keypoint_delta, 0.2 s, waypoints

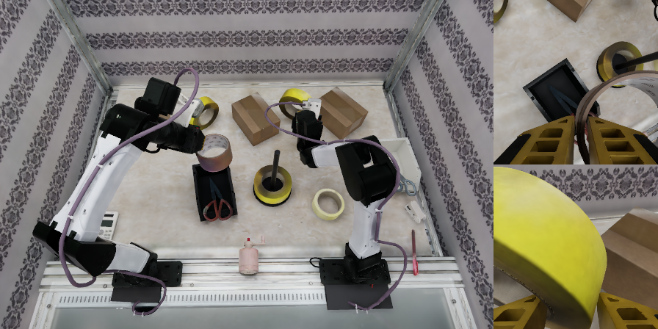R 206 856 686, 17 34 93, 98 -3 -18, 33. L -135 656 439, 39 84 37, 89 -24 -40, 7. Camera 961, -1 87 49, 100 1 0

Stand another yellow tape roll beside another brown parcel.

R502527494526507492462508504 L500500500494501503507498497
